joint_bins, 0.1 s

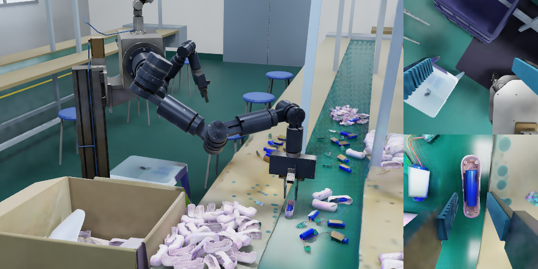R joints 148 -61 56 51 44 -98 -56, 540 -611 63, 0 0 -100, -87 50 0, 32. L joints -107 -76 116 -134 -16 129 -36, 463 435 153, 28 2 -96, 1 -100 -2, 91. Torso joints 567. Base. Camera -111 -2015 852, 21 92 -34, 98 -22 0

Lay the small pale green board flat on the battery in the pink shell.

128 128 128 129 129 128 126 91 128 128 128 128 128 128 128 253 128 128 128 128
